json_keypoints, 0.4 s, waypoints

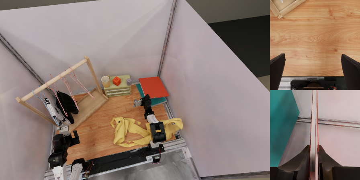R 460 -362 184, 97 -2 -23, 23 -8 97, 10. L 173 303 282, 76 0 -65, 1 -100 0, 87. Camera -198 -96 1334, 54 -12 -83, -22 -98 0
{"right": {"points": [343.2, -360.0, 211.8, 456.5, -361.0, 169.4, 463.4, -363.5, 198.8]}, "left": {"points": [81.8, 303.1, 359.5, 173.4, 249.8, 281.6, 172.8, 357.0, 281.5]}}

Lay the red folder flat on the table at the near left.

{"right": {"points": [343.2, -357.6, 240.0, 461.9, -358.6, 220.1, 463.6, -359.0, 240.0]}, "left": {"points": [81.8, 303.2, 359.3, 173.2, 249.9, 281.4, 172.7, 357.1, 281.1]}}
